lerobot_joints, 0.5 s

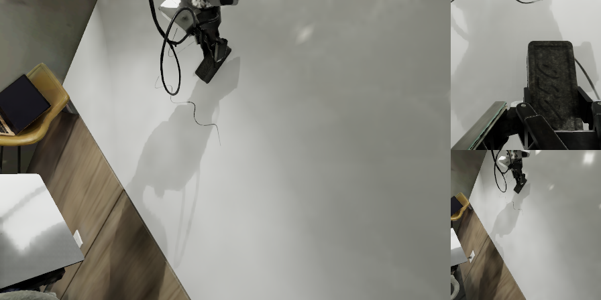R joints 5 -12 4 -123 -12 164 22, 660 109 576, 80 7 -60, -1 99 10, 49. Camera 139 -410 537, 84 48 -24, 53 -65 55
{"j1.pos": 4.8, "j2.pos": -12.0, "j3.pos": 4.2, "j4.pos": -123.5, "j5.pos": -11.9, "j6.pos": 164.4, "j7.pos": 21.6, "grip.pos": 56}

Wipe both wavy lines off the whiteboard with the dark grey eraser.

{"j1.pos": 3.2, "j2.pos": -5.5, "j3.pos": 12.9, "j4.pos": -115.2, "j5.pos": -22.9, "j6.pos": 161.8, "j7.pos": 40.2, "grip.pos": 10}
